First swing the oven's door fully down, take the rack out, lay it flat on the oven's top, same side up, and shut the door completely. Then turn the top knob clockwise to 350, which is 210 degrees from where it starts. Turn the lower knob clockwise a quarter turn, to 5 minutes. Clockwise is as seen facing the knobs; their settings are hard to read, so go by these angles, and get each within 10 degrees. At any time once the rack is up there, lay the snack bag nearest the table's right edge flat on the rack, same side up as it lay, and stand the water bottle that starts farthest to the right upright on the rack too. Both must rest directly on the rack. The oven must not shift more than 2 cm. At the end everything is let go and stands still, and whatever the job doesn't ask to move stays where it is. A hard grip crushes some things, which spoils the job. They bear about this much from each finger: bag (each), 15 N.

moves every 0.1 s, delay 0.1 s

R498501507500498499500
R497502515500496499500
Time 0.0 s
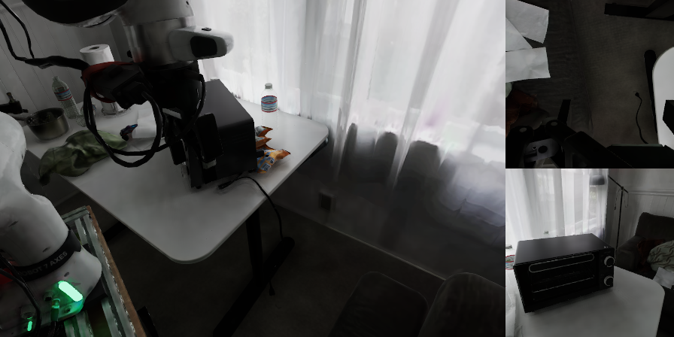C539 R471578340505598482434516574088e354494321

R494504529500492497500
R492505541501489496500
R490505548502488495500
R488505550502488494500
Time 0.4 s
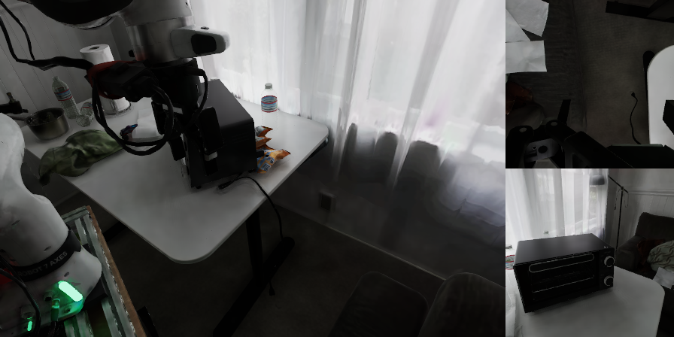C539 R470579347507598482429518568088e354494320

R487505550503488494500
R487505550503489494500
R489504539503492495500
R489504539503491495500
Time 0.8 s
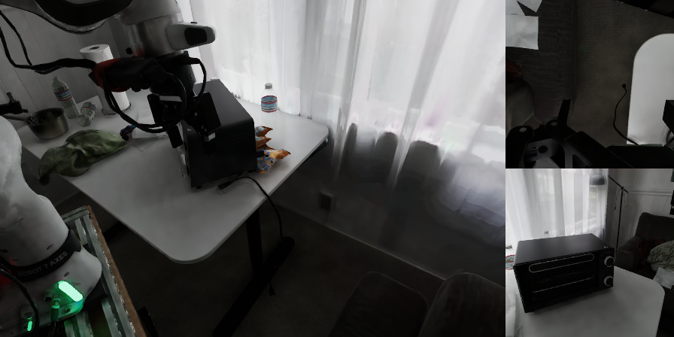C539 R467581363514598484421521557088e354495317

R489504541503490495500
R487505547503489494500
R488504539502492495500
R486504539502491495500
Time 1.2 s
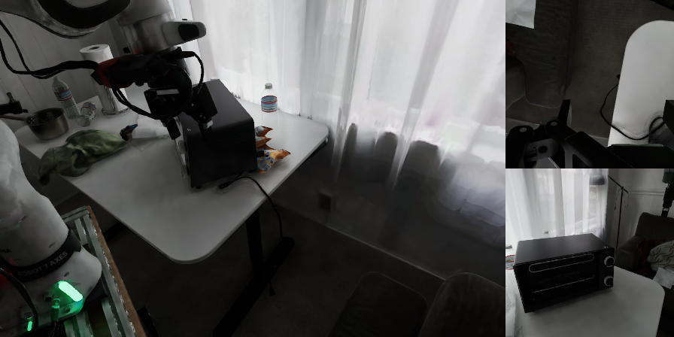C539 R464583374520597487416524548088e355495316

R485504540503490495500
R483505545503489495500
R485505537503491496500
R482505537502491496500
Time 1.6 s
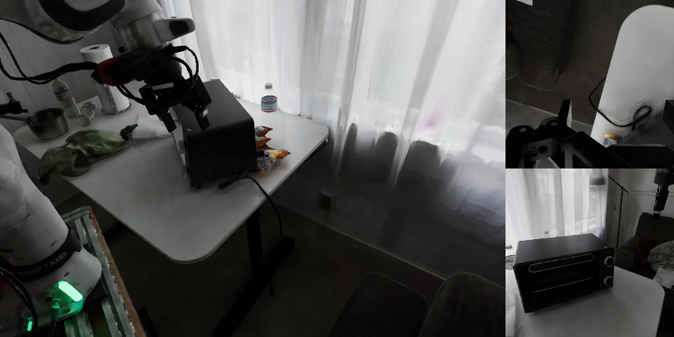C539 R461584384525596490412527540088e356495315

R480506538502490496500
R477507543502488495500
R481506535502491496500
R478507535502491496500
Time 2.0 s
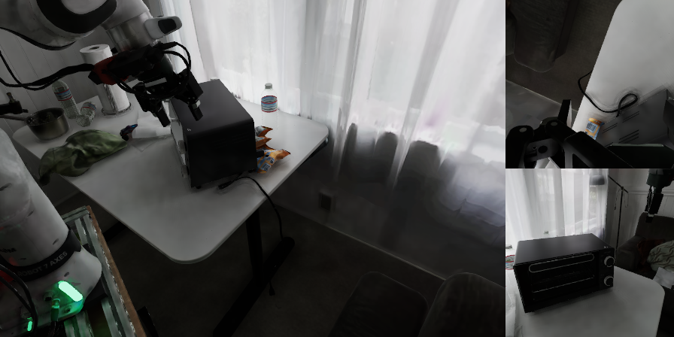C539 R454585396530595494409531528088e357495313

R476507536503490496500
R472508540503488496500
R476507532502490497500
R473507531502490497500
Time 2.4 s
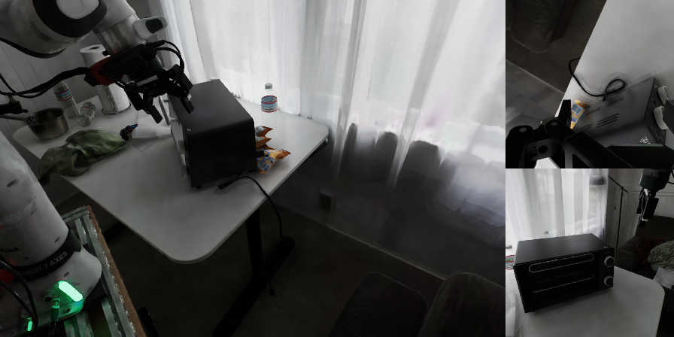C539 R448587406535594499408535518088e358495312

R471507531502490497500
R466508535503488496500
R471507528502491497500
R470507528502490497500e509498497
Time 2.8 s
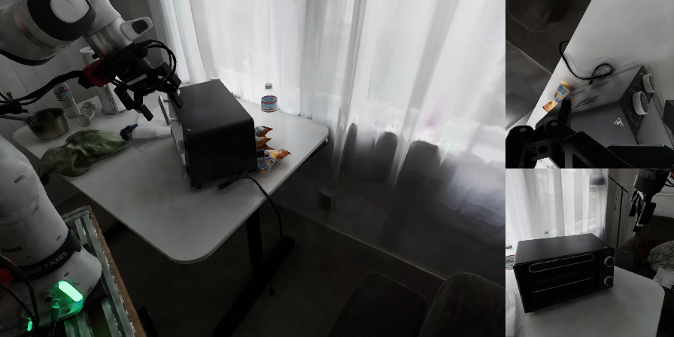C539 R439589414538592503408538507088e360495312

R468507529502490497500e510497498
R464507533502488496500
R471506526502491496500
R474506524502491496500
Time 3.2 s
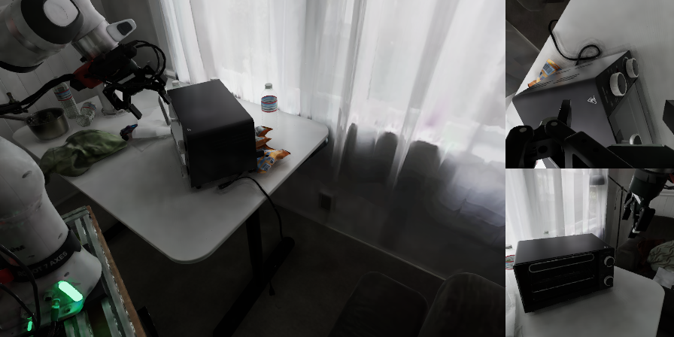C539 R429591423540591509409540497088e362494311

R478505522501492496500
R479505521501492496500
R481504519501493496500
R484503517501494497500
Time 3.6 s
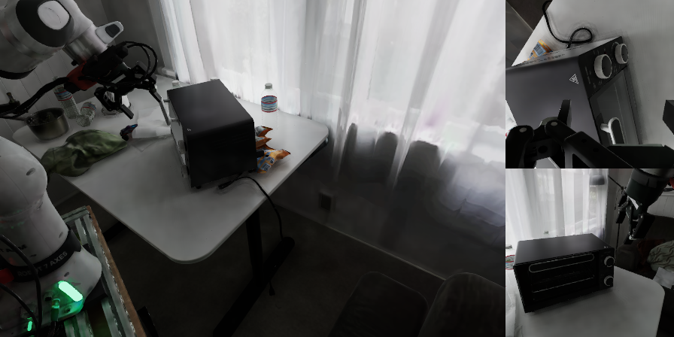C539 R423592428542590513410543490088e363493313

R487502515501495497500
R489501513501496498500
R491500513501497498500
R491499512501497498500
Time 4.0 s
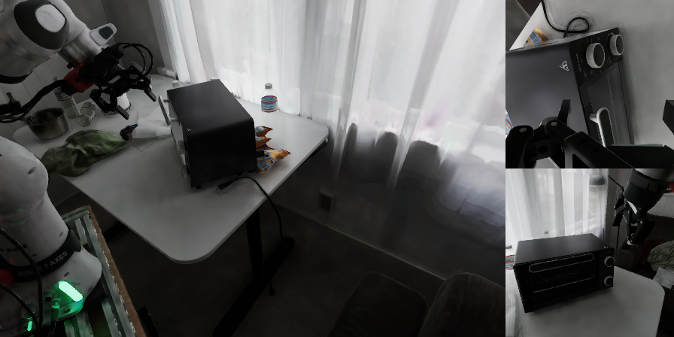C539 R420593430542589515411544486088e364493314

R492499513502497498500
R491499513502497498500
R493499510
R495499508
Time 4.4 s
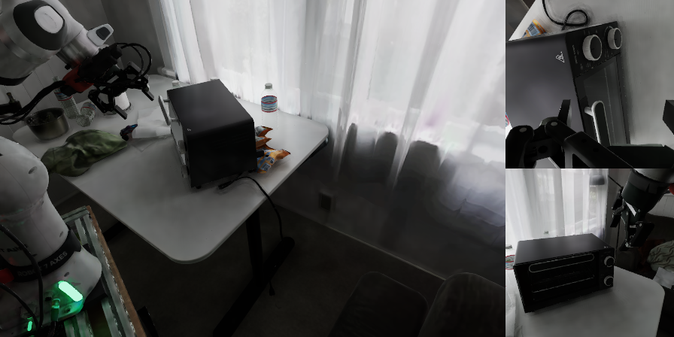C539 R417594432543589517412545483088e364492314

R497498507
R498498506
R499497506
R499497506
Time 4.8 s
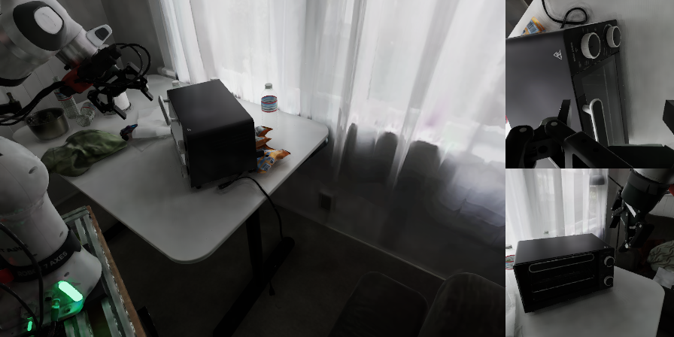C539 R417594433543589517413545483088e364492315

R499498505
R499499503
hold
hold
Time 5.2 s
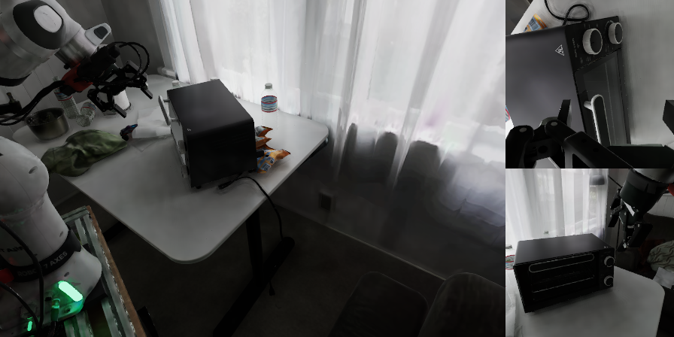C539 R417593434544588518413546483088e365492315

hold
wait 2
R505501506499499500500
R510501512498498501500
R519503523497497502500
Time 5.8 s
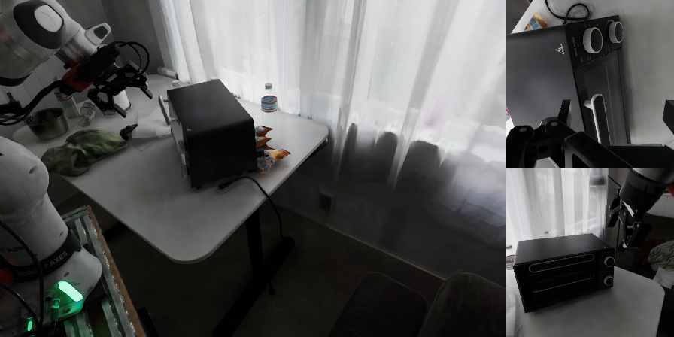C539 R417593435544588518413547482088e366491318

R528505532496496504500
R534507538495495505500
R537509541494494506500
R538509542493493506500
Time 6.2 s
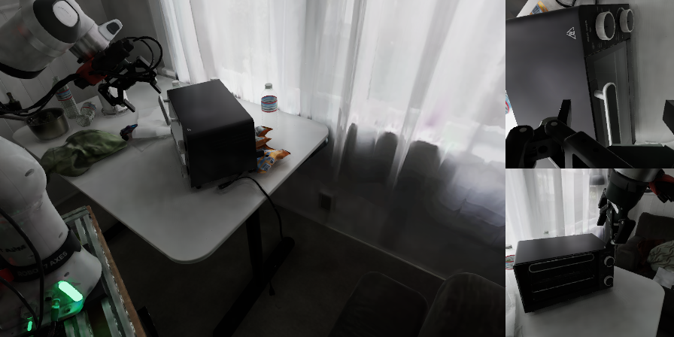C539 R423594444541589518413544479088e371488328

R538509543493492505500
R531508535494493504500
R531509535495493504500
R532510535495493504500
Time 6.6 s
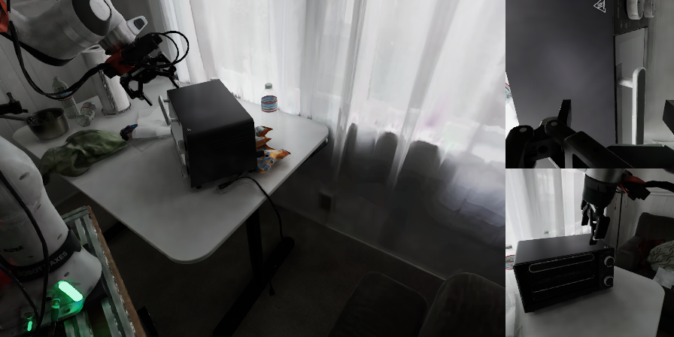C539 R431596455536592515413539472088e380485342

R533510535495493504500
R529518528496494503500
R523527520496495503500
R515533511497497502500
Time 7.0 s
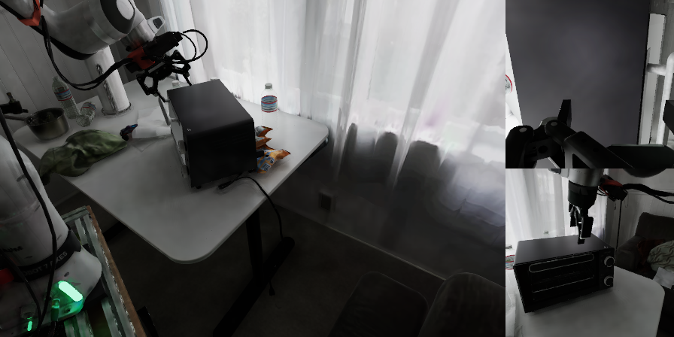C539 R438600463533593514413536467088e389486353

R510535506498497501500
R508530502
R507525501
R508515500
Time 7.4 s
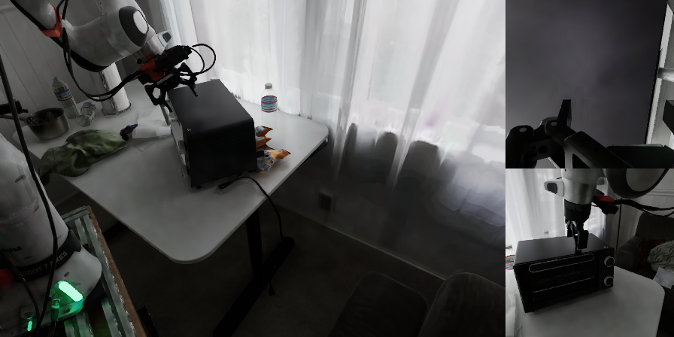C539 R438610465532594513414534463088e394487360

R508507499
R500504495
R493501493501500499500
R481502488501500497500
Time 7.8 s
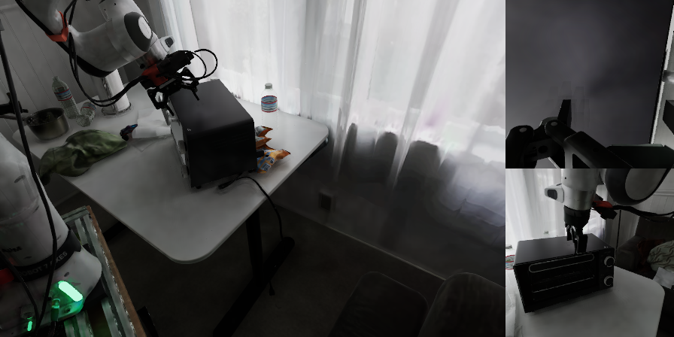C539 R439612466532594513414535463088e395488361

R468503483502499495500
R456507477503498494500
R447510472503497493500
R450511471503497494500
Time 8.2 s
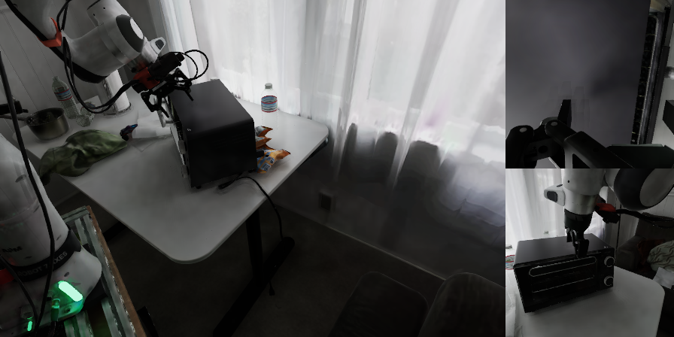C539 R430613464537591517417541463088e393487360

R455514471503498493500
R463514473504498492500
R471513476504498492500
R472518477504498493500
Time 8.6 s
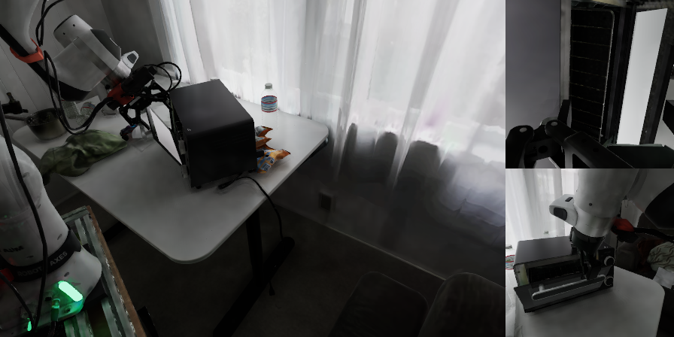C539 R416619458543588521421547461088e389487358

R473522479504498492500
R476522481504499493500
R479529483503499492500
R483533486503499491500
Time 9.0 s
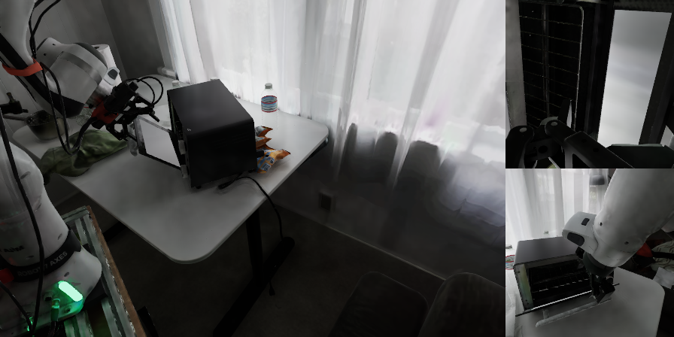C539 R407627454547584527425554461088e389487361

R487533488502499491500
R490538490502499492500
R494541493503499491500
R497538496503499491500
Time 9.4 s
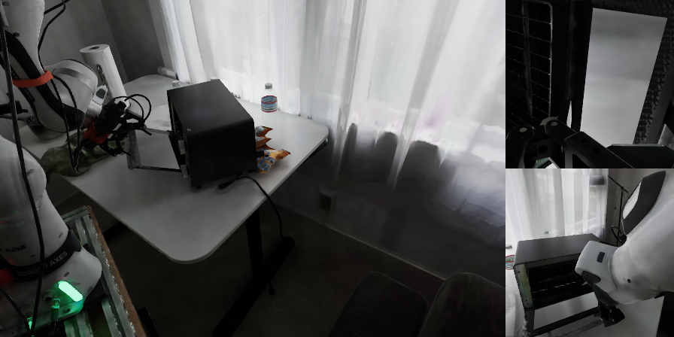C539 R401637450552580531431561461088e392490370

R500534499503500492500
R503529501502500493500
R506518503501500495500
R508508503501500496500
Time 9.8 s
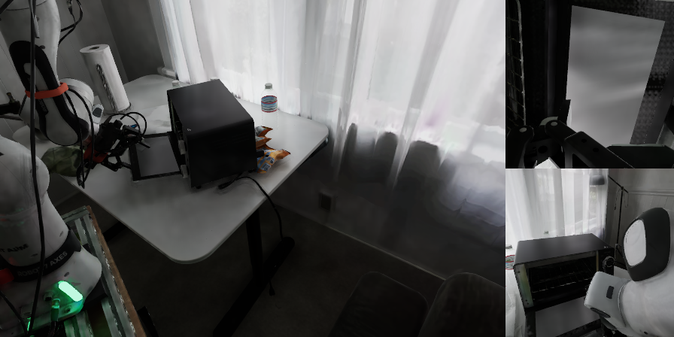C539 R398647449555576534434565462088e396495379

R505495501500501498500
R501485498499501499500
R495470493497501502500
R489455490495501504500
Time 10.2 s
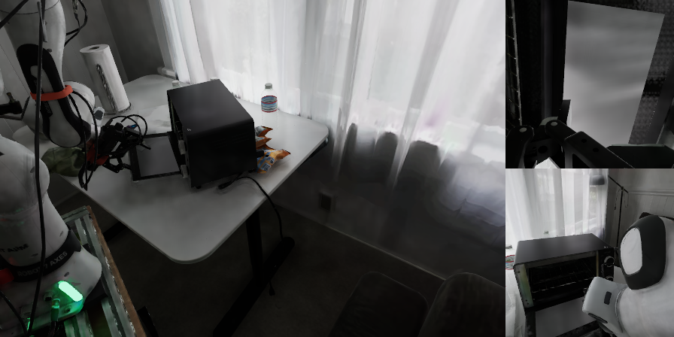C539 R397648450555577533433564462088e395495380

R505453493498501499460
R523458494501502493460
R542475494503504488460
R551491494503506486462
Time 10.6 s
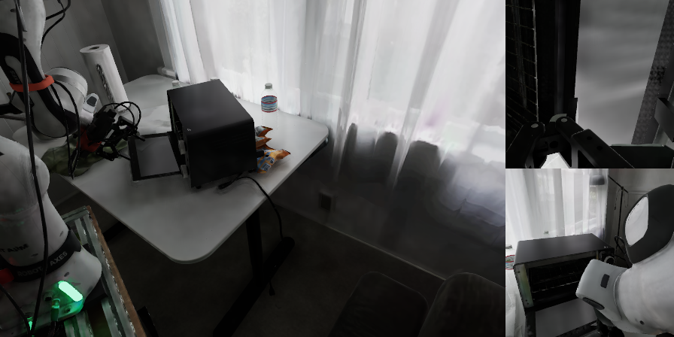C539 R397637452556576533433565464067e392492373

R557501497504507485471
R546505498503506489480
R542509500502506490489
R538508503502506490500
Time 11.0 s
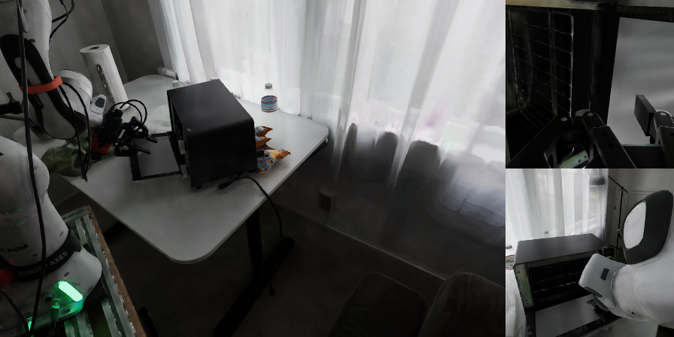C539 R410637452567567534440575471038e394493375

R537507505503505490500
R533507504502505491500
R529506503502504493500
R524504501501503494500
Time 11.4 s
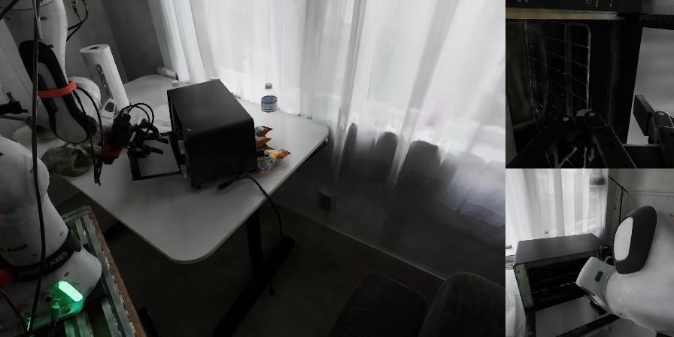C539 R419639454573560533445580476038e397496380

R521502501501503494500
R519501500501503494500
R518500499500503494500
R518501499500502495500
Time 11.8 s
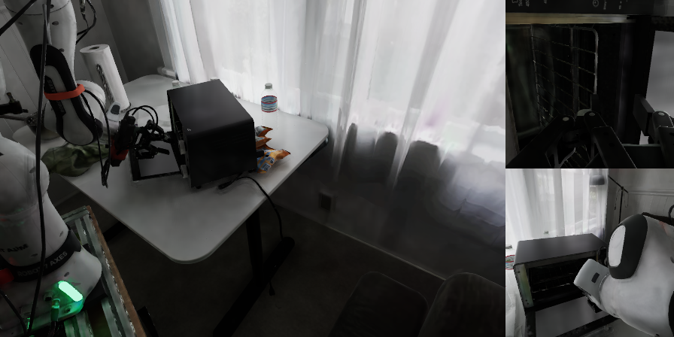C539 R422640455576557533447582479038e399498384

R517501499500502495500
R515500498500502495500
R512499497500502496500
R509498497499501497500
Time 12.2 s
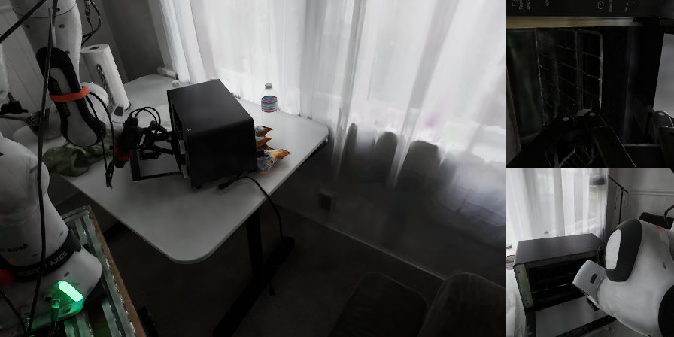C539 R425641456577555533449584480038e400499385

R508497497499501497500
R508497497499501497500
R508497497499501497500
R507498497
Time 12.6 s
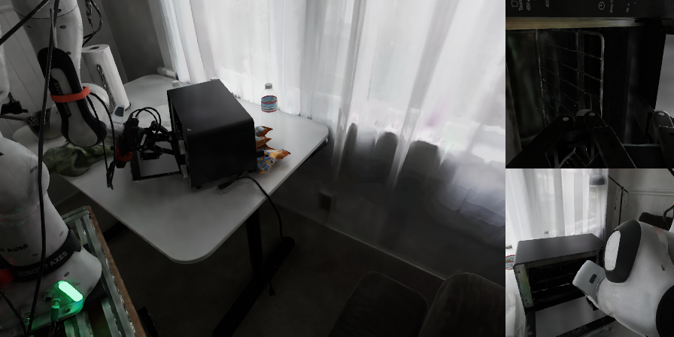C539 R426641456578554532450584481038e400499386

R504498497
R502499498
hold
hold
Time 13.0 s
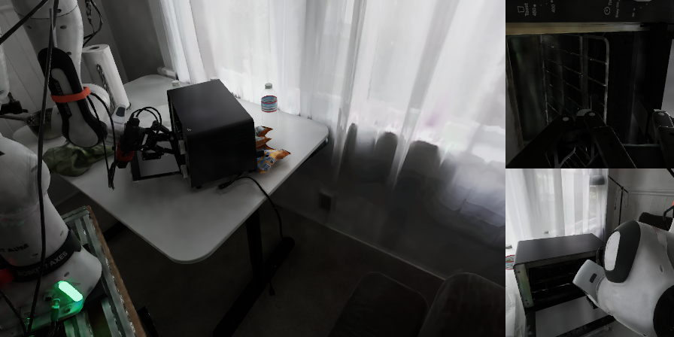C539 R427640455579553532451585481038e400499386

hold
hold
hold
hold
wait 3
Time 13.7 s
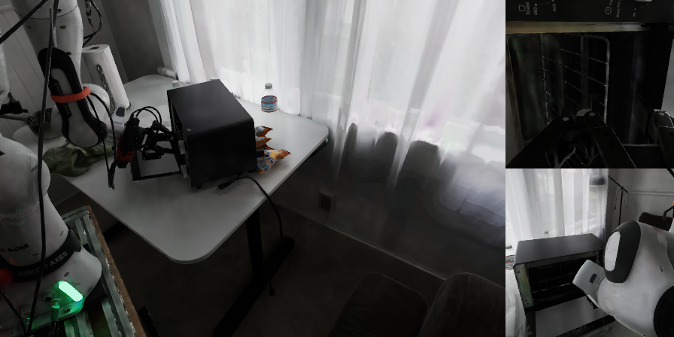C539 R427640455579553532451585480038e400499386

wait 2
R504500501
R508501503500500499500
R515503506501500498500
R520505510
R519506513502499498500
R518508515
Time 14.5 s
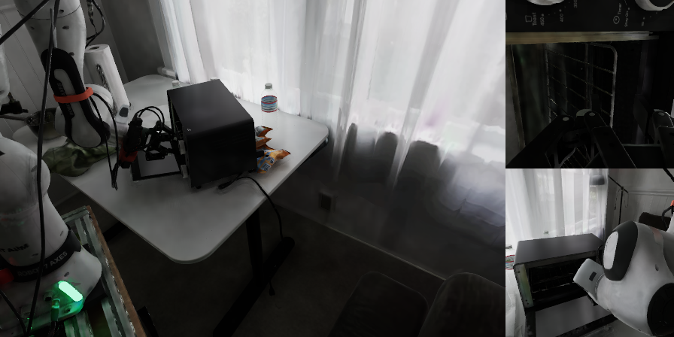C539 R432640455580551531453586481038e401500386

R512507513
R506506511
R503505509502499500462
R502503508502499500462
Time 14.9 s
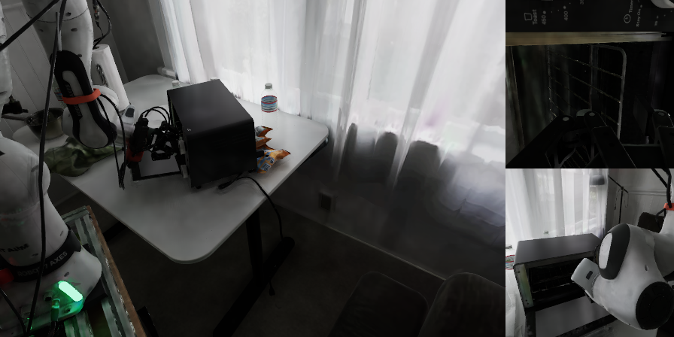C539 R434641456581550530454586481035e402501388

R502503508502498500465
R501503508502498500474
R501503506501499501483
R502502504501500501490
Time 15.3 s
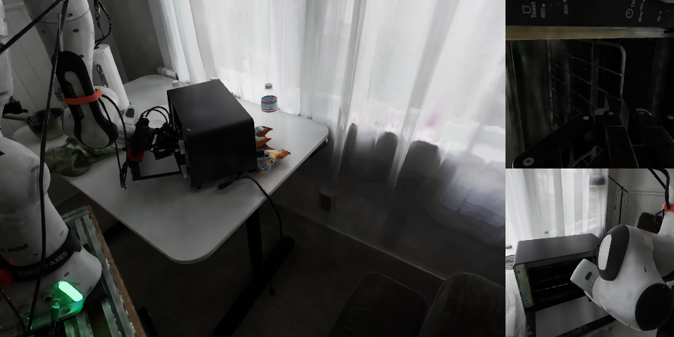C539 R434642457581550532454587480010e402502388

R502502504501500501490
R501501504501500501491
R501501504
R502501504
R502501504
R501501504
R496501499
R490501495
R476501488
R463501482
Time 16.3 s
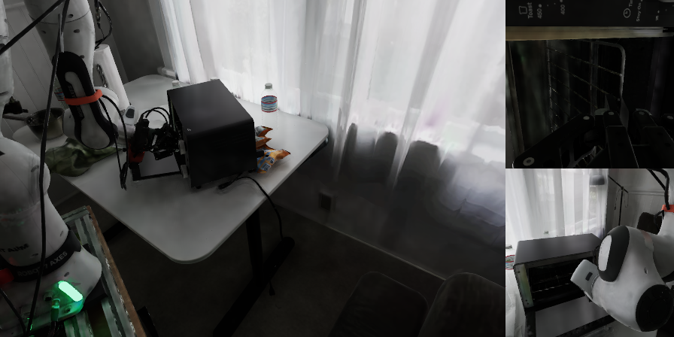C539 R434642457581549532454587481010e402502389

R463501481
R457501478
R453501477
R460500479
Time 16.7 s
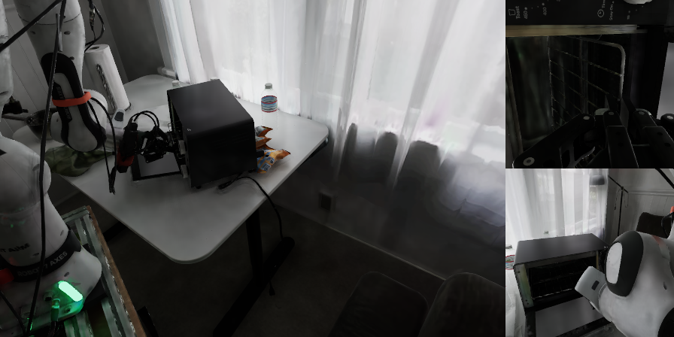C539 R424642454581549533454587482009e399502389

R457500477500500499491
R455500476501500497491
R464500479501500497491
R463500478502501492491
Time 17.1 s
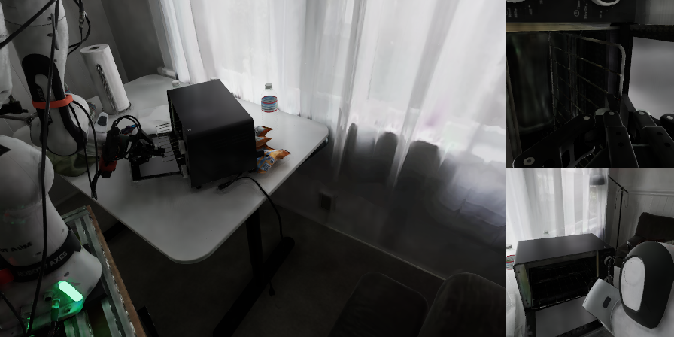C539 R414642450581548534456588482009e395502391

R463499477504501488491
R462499477506502483492
R459500478507502479492
R463502482508502478493
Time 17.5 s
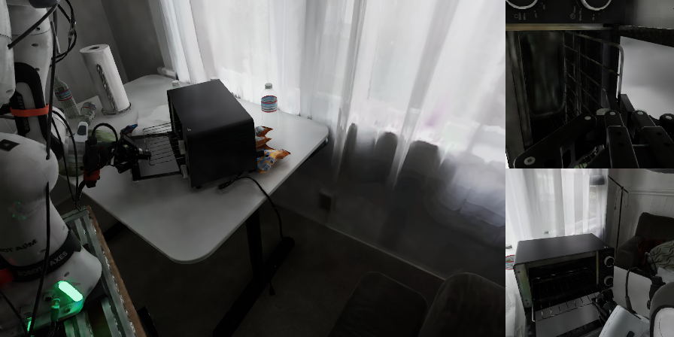C539 R405641445586535537467594487007e388507397

R468503485508502478493
R471504485506503482494
R472504485505503486495
R470501484503503490495
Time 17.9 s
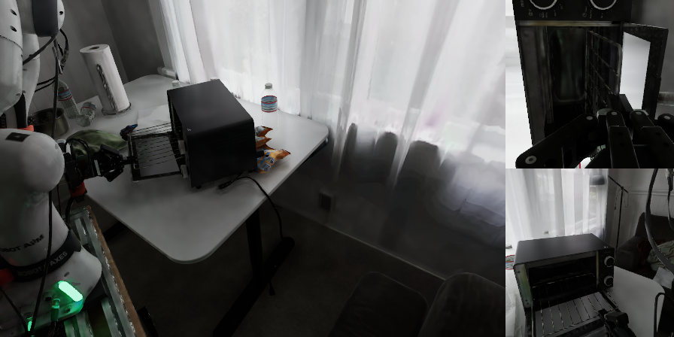C539 R393642441591513540488599495004e375521408

R468496483503503493500
R477479486502503495500
R485464489502503496500
R495444491502503497496
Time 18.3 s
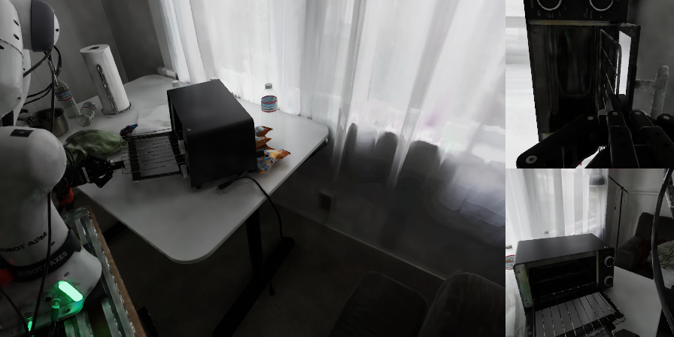C539 R385641438592508539493600496004e369524409

R502428492502502497496
R507414490500501497496
R509430489
R512426486
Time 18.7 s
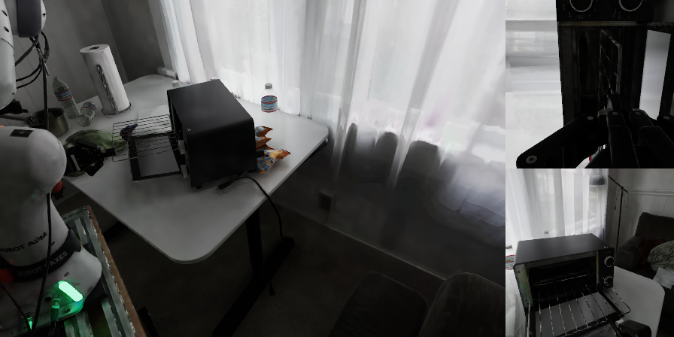C539 R384627438592505538495600499004e369516403

R518430486499501498497
R524429486e514438421
R536444493
R545459498
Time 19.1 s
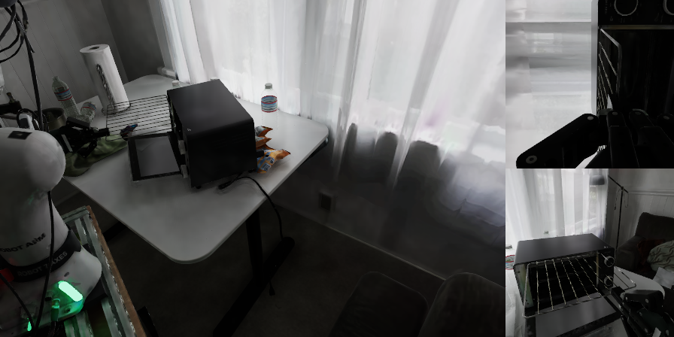C539 R387609438593503537497600500004e373503390

R549473501
R550485505
R550492508
R550495510
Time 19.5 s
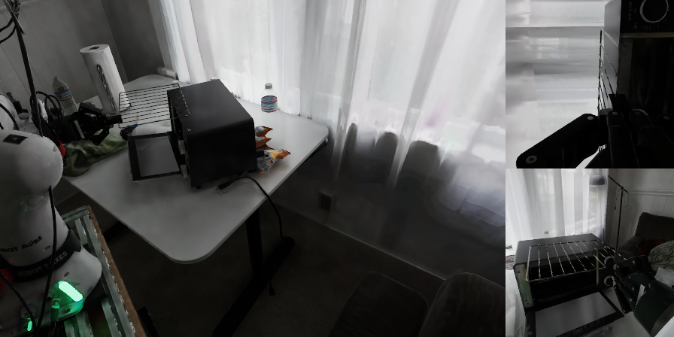C539 R401602441593503536496600500004e378495379

R538496507
R538496507
R538496509
R543496511
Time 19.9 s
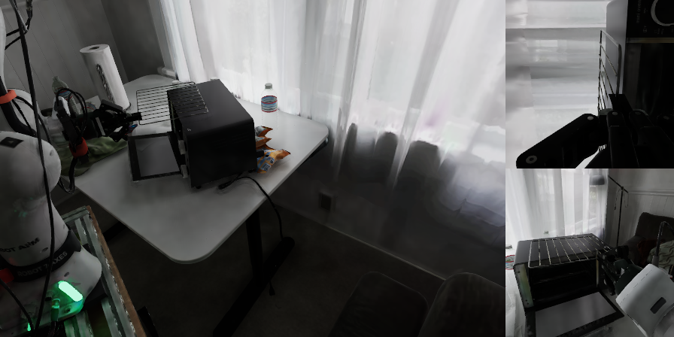C539 R412603444593503536497600500004e382494378

R536495507
R537497507
R534497507
R533498507
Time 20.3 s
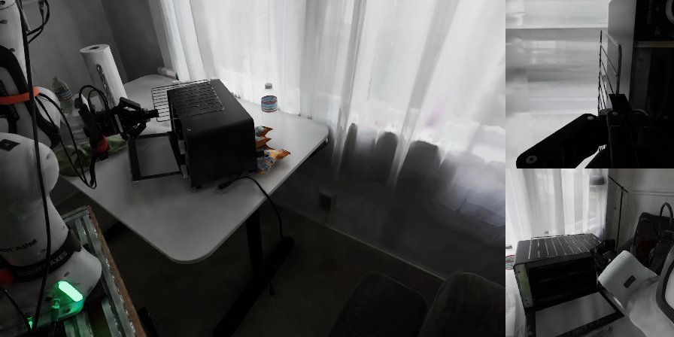C539 R424604449593503537497600501004e386494379

R530498505
R523503503498499499497
R516506502
R510510501
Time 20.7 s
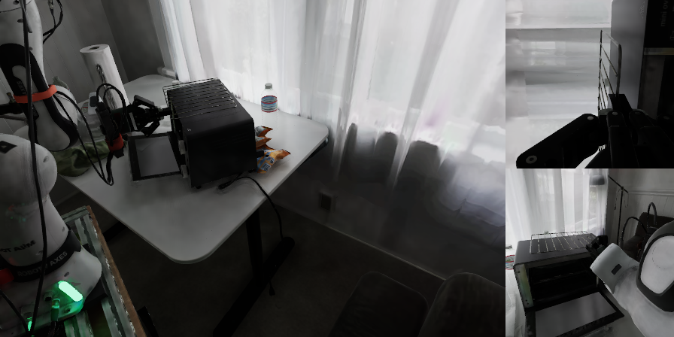C539 R432604451593502537498600501004e389494379

R507511500499500499497
R505508500
R505507500
R504507500
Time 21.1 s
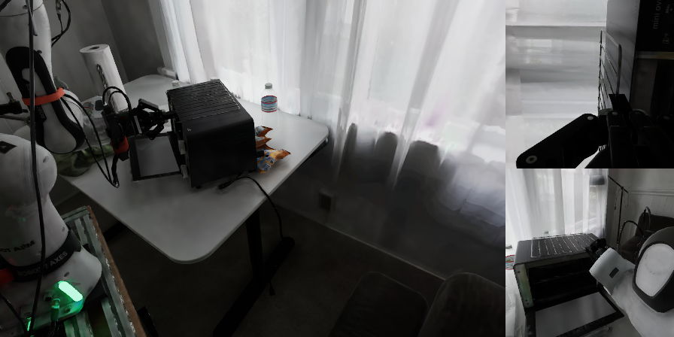C539 R434608452593502538498600498004e391496383

R504507499502500498497
R504506499
R503504499
R502502499
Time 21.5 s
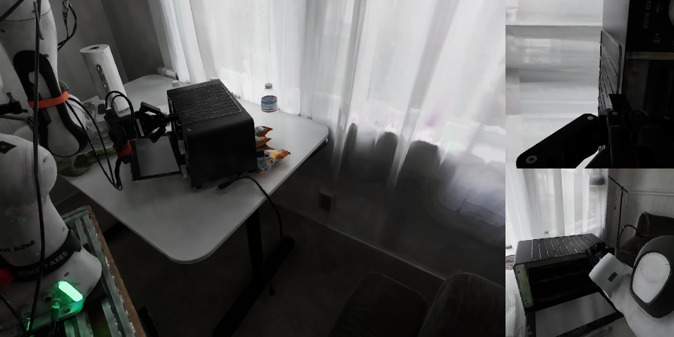C539 R434610452592501538499600499004e392498385

R501500499
R501500498
R501499498
R501499498
